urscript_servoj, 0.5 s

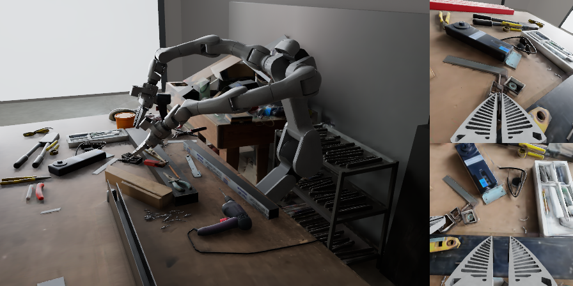R joints 48 -64 -132 -69 98 -55 9, 620 -502 134, 39 3 -92, 8 -100 0, 30. L joints -2 -16 97 -37 -109 20 25, 669 -302 51, 58 -46 -67, -46 -87 19, 6. Camera 977 1679 822, -33 -88 -34, -94 35 0
servoj([0.8291, -1.1156, -2.3029, -1.2116, 1.7163, -0.9584, 0.1629]) # right
rq_move(190) # right
servoj([-0.0403, -0.2733, 1.7010, -0.6532, -1.9096, 0.3502, 0.4299]) # left
rq_move(242) # left

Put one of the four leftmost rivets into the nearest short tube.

rq_move(191) # right
servoj([-0.0227, -0.3014, 1.7142, -0.6013, -1.8988, 0.3457, 0.4038]) # left
rq_move(254) # left
